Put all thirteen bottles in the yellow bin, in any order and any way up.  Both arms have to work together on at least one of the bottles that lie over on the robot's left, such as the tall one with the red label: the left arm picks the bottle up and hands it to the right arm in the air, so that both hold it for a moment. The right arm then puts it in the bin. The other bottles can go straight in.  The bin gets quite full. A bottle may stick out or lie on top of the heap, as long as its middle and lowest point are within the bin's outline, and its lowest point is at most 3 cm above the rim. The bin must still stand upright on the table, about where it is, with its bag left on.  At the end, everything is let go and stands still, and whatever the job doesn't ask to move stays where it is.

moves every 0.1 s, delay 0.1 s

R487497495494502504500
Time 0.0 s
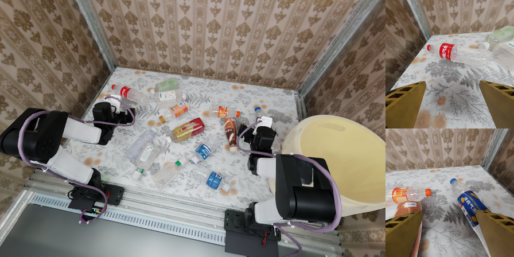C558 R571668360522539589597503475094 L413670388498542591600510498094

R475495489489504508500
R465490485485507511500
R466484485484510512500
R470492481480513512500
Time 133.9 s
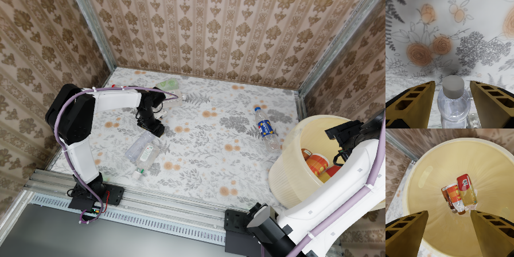C558 R600607301541586532531520407075 L453684361501600499585499447061

L498502500
L498502500
L498502500
L498502499
L498501500501499500460
L499500500501499500460
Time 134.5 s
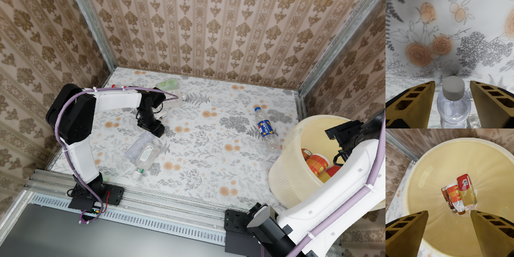C558 R600607301541586532531520407075 L453684361500600499585499448054

L500499501501500500460
L500499501501500500460
L499499501501500500460
L500499501501500500460
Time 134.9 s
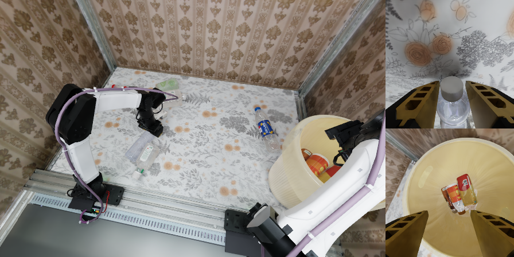C558 R600607301541586532531520407075 L453685361500600499586499448046

R487495504503497500518
R473491508506494500519
R462486510508493500510
R455484507510493500500
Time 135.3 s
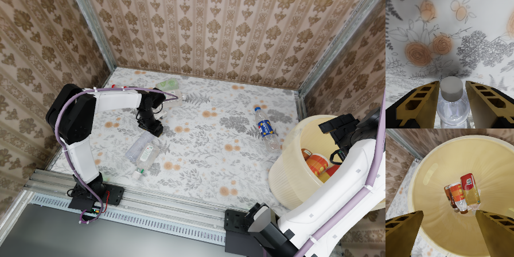C558 R596606304539585536537522410093 L453685361500600499586499448039

R454483505511494501500 L499498499499500500469
R457486503510495502500 L500497500500500500469
R461489503509497503500 L501497500500500500469
R500500500500500500500 L500500500
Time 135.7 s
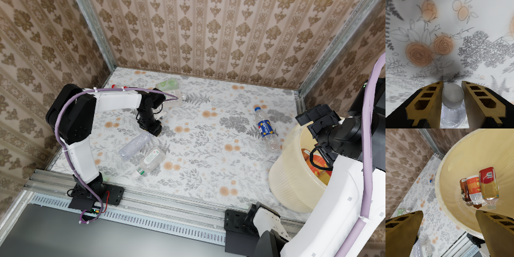C558 R579601309531580552550533420093 L452685361500600500586500449032

R500500500500500500500 L500500500
R506500498
R493499502500496499500
R498499500
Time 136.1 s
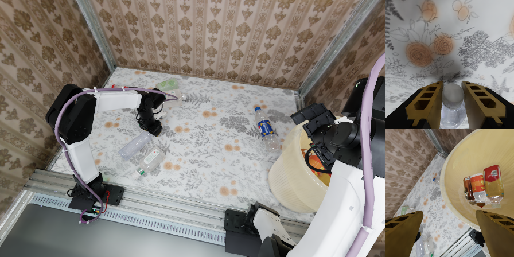C558 R577600309529579554551535421093 L452685361500600500586500449032

hold
R501500498
R502500497
R502500497
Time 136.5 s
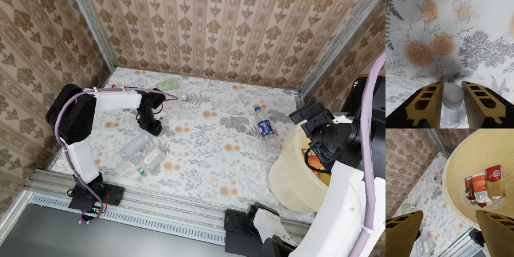C558 R577600310529579555552535422093 L452685361500600500586500449032

R502501498 L500500500500500500540
R502501498 L500500500500500500540
R502501498 L500500500500500500540
R501501499 L500500500500500500516
L500500500500500500510
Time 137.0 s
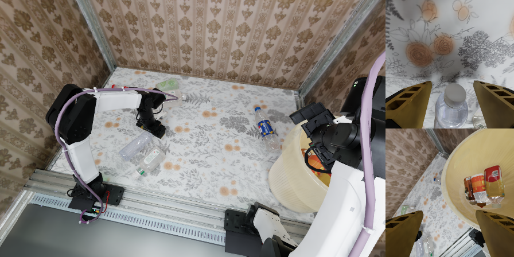C558 R577600309530579554552534422093 L452685361500600500586500449077

hold
hold
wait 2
L493499492500506500500
L487499486500511500500
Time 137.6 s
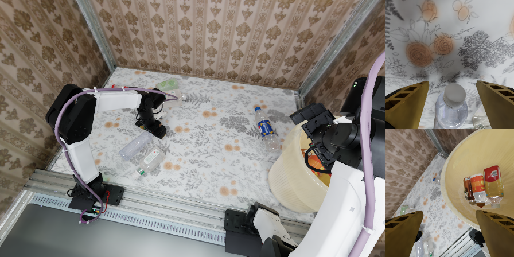C558 R577600309530579554551534421093 L452685361500600500586500449083

L484497483500514500500
L491493492502513498500
L494493497503511497500
L494495498502508498500
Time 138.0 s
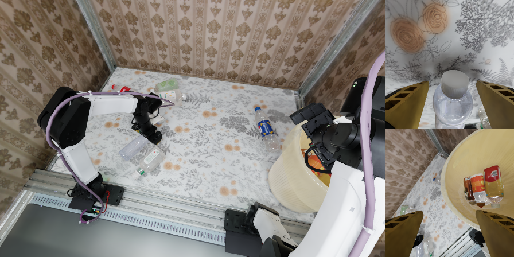C558 R577600309530579554552534421093 L448686355498600497581500441083

L492496496501507498500
L493496497502506498500
L493495497502506498500
L494495497502505498500
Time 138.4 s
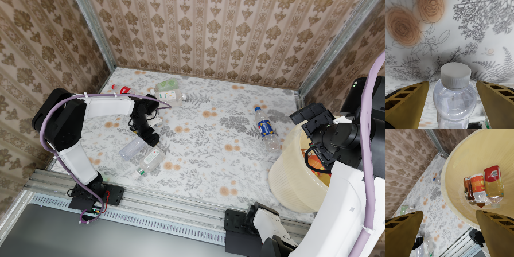C558 R577600309530579554552534421093 L446686353498600497578500437083

L494495498502505498500
L495496499502504498500
L497496501502504498500
L499496503502503498500
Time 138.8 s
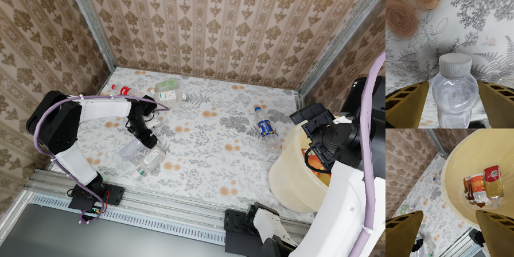C558 R577600309530579554552534421093 L444685351498600498576500435083

L500496503502503498500
L500496503502502498500
L500496503501502498500
L500497503
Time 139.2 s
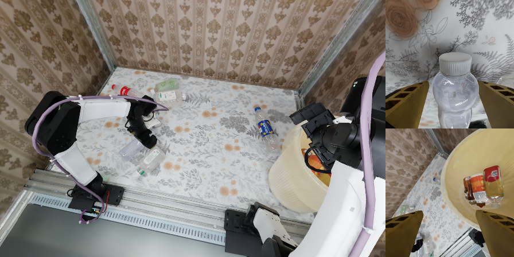C558 R577600309530579554552534421093 L444685351499600498576500434083

L501499502
L502499501
L502499500
L502499500
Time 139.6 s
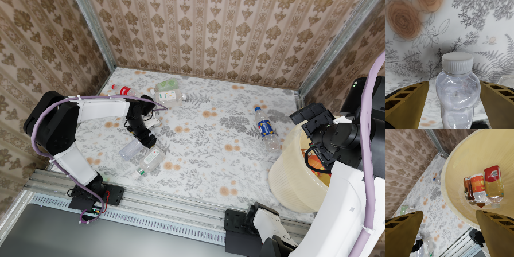C558 R577600309530579554552534421093 L443685351499600499575500433083

hold
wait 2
L501499500500500500460
L501499500500500500460
L501499500500500500460
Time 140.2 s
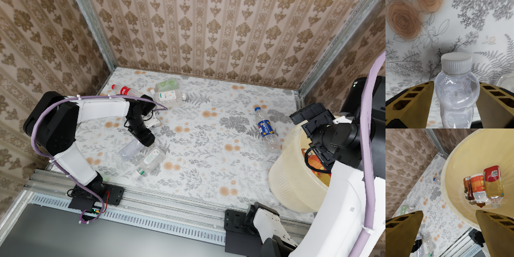C558 R577600309530579554552534421093 L444685352499600499575500433059

L501499500500500500460
L501499500500500500460
L501499500500500500460
R486498503502497500500
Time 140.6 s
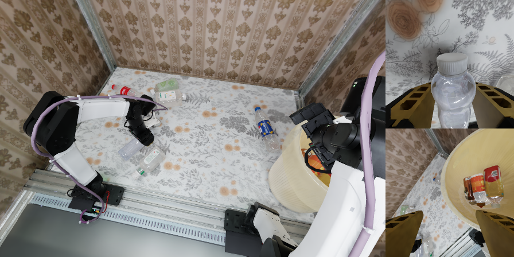C558 R577600309530579554552534421093 L444685352499600499575500433053

R471496506504494501500
R462495508505493501500
R464500506507497501500
R468504504510501502500
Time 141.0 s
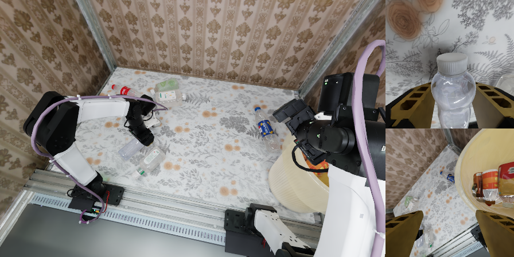C558 R565600313520578559562536431093 L444685352499600499575500433053

R471507504511503502500
R478505508514505503500 L503485501500500499490
R482502512515506504500 L505470501500500498490
R485502513515507504500 L506459500500500497490
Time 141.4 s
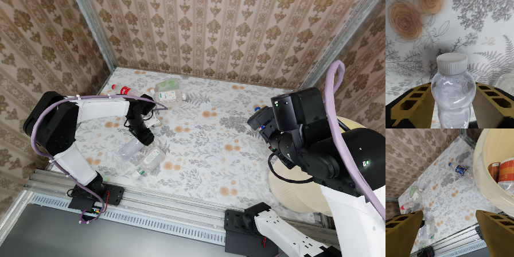C558 R552604312513576564568540439093 L444683352500600500575500433053

R480503514517505505500 L513458495497502493490
R473506516518502505500 L519464489494503491490
R471508516518502506500 L525469486491504489490
R469507517520502507500 L530471485491505487490
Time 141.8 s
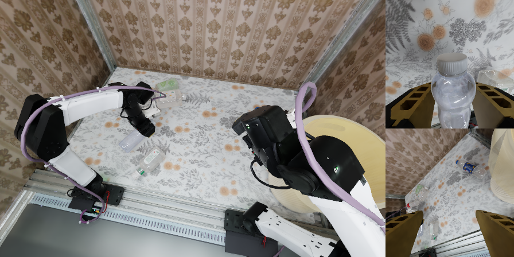C558 R542610314509569571570547446093 L449669355508600503574496433053

R468506517520503508500 L534471485491506485490
R468505517520502508500 L535473485491506484490
R467504517520503509500 L537474486491507484490
R466504516521502509500 L539474487491507483490
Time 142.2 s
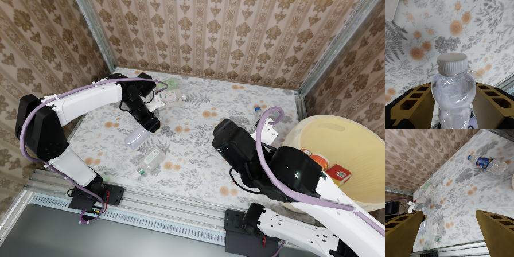C558 R530617317502560580571555457093 L458659354523597499569483430053

R465504514520502509500 L539476488491507483490
R464504514520502509500 L540479488491507483490
R463504514520502509500 L541482488490507484490
R462505513519502509500 L542483489490507484490
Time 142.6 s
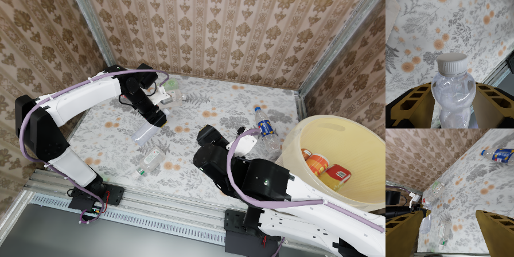C558 R519622319496547588570565469093 L469649353539592495561470427053

R460506513518502509500 L543482490490507483490
R459506512518502508500 L542481491490507483490
R460505511517501508500 L543480492490506482490
R460506510517501507500 L541483493490506484490
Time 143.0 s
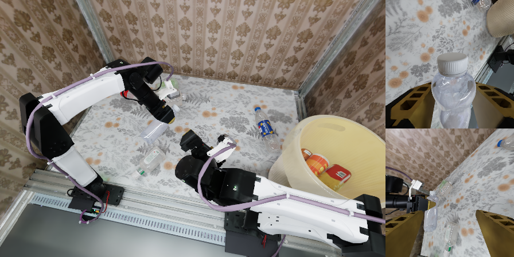C558 R505630321492535593568571479093 L480641351553584489550459424053

R461503509517501509500 L538485493490506485490
R463503508516501508500 L535487495491505486490
R474498506513502507500 L528492496493504489490
R479494505511502507500 L526494498494503490490
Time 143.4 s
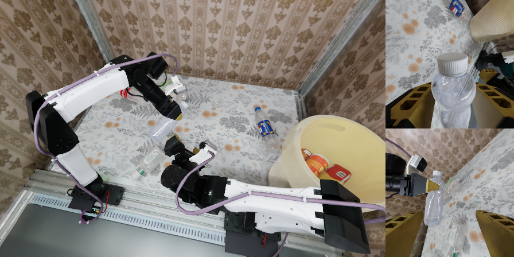C558 R493636323488524596566574490093 L488635350562576482541449425053

R482494505510502507500 L525495499495503491490
R484499504508502505500 L525495501495503491490
R487503503507502503500 L524496501496503492490
R490501502506502503500 L522498501496503492490
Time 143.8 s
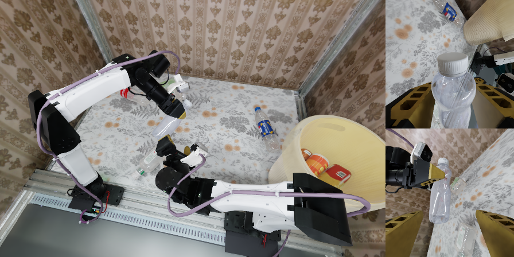C558 R486637324487516598562578496093 L491632349566572479537445425053

R492500502505502502500 L520499501497503493490
R494501502505502501500 L519500501497503493490
R494502501504502500500 L519500502497503494490
R494504501504501500500 L519500502497503494490
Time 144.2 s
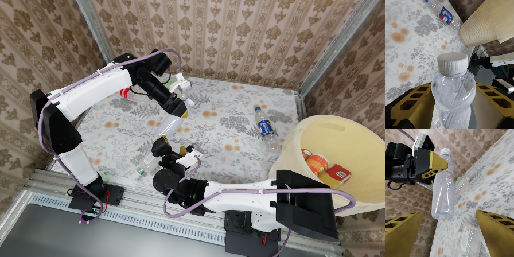C558 R482637324486511598560580499093 L494630349568570478534443425053

R495504501504501500500 L519500502497503494490
R498503501503501500500 L516501501497502495490
L515503502497502495490
R502501500 L514503502497502496490
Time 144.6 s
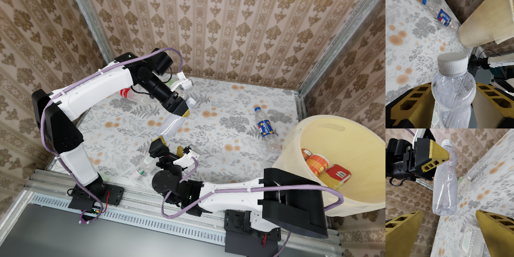C558 R480638324486509599559581501093 L495629349569568477532442425053

R502502500 L513504502497502496490
R502503500 L513504502497502496490
R502504500 L513505502497502496490
R501503500 L511504502498501497490
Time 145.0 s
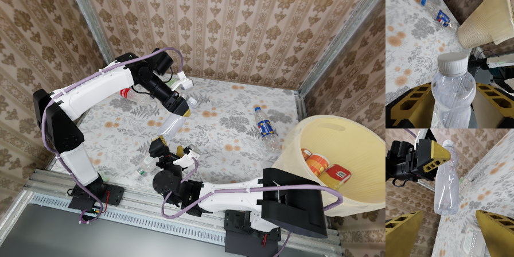C558 R481637324487508599558581502093 L496629349570567476531440426053

L507501501
L504498500
L501498500
hold
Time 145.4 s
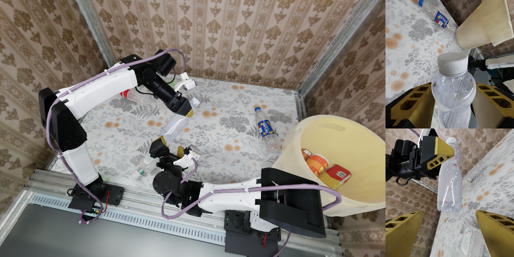C558 R481638324487508599559580501093 L499630349572565474529439427053

hold
hold
R499500515500500501500
R498500530499501502500
R497499531
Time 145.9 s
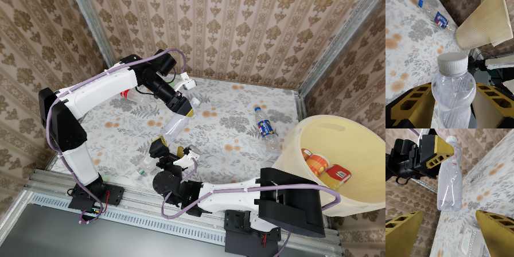C558 R481639325488508599560580501093 L499630349572564474529438427053

R493496536500498503500
R486491537501496505500
R485490531501495505500
R486489522501495505500
